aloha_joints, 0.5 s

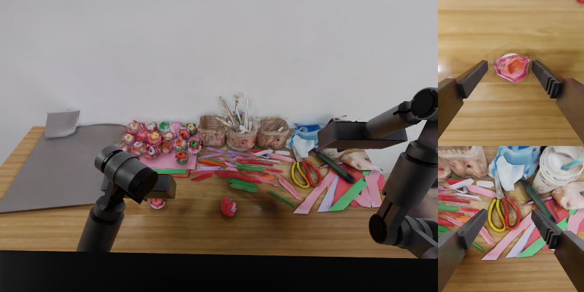R joints 142 -84 -86 -104 5 131 -3, 544 -333 167, 43 0 -90, 0 -100 0, 57. L joints -95 -112 138 -119 26 128 -32, 430 196 47, 22 0 -98, 0 -100 0, 56. Torso joints 543. Base. Head 0 50. Camera 143 0 653, 64 0 -77, 2 -100 1
[-1.662, -1.950, 2.403, -2.085, 0.452, 2.230, -0.556, 0.61, 2.471, -1.472, -1.509, -1.824, 0.080, 2.287, -0.045, 0.62, 0.543, 0.000, 0.000, 0.000, 0.000, 0.871]

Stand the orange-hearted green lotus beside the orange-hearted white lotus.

[-1.715, -1.982, 2.408, -2.107, 0.458, 2.312, -0.546, 0.60, 2.471, -1.472, -1.509, -1.824, 0.080, 2.287, -0.045, 0.62, 0.543, 0.000, 0.000, 0.000, 0.000, 0.868]
